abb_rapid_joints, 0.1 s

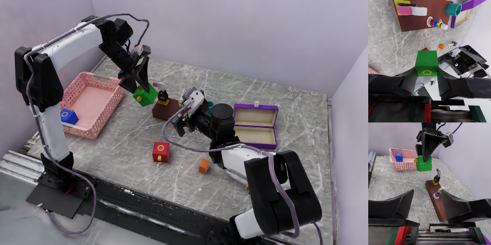R joints 34 80 31 47 -32 -16, 286 -10 195, 40 91 -3, 89 -38 26, 81. L joints -9 107 102 -75 36 -15, 328 142 203, 5 -61 -79, 3 -79 61, 54. Camera -211 -204 799, 59 21 -78, 33 -95 -1
T_ROB_R: MoveAbsJ [34.5,80.4,31.3,46.8,-31.9,-16.0], vmax, fine, tool0;
T_ROB_R: g_MoveTo 81.4;
T_ROB_L: MoveAbsJ [-9.2,107.4,102.3,-74.9,36.1,-15.3], vmax, fine, tool0;
T_ROB_L: g_MoveTo 54.0;

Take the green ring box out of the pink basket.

T_ROB_R: g_MoveTo 82.0;
T_ROB_L: MoveAbsJ [-16.8,113.2,110.6,-76.8,45.1,1.4], vmax, fine, tool0;
T_ROB_L: g_MoveTo 12.9;
